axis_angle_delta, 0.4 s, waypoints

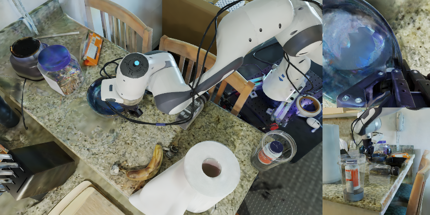R 727 -201 49, 5 -27 -96, -25 93 -27, 7. Camera 868 250 831, -28 -42 -86, -83 55 0

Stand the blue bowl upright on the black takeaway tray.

position: -0.1 0.1 0.7; rotation: 0.37 -0.92 0.13 0.8; gripper: 0.0
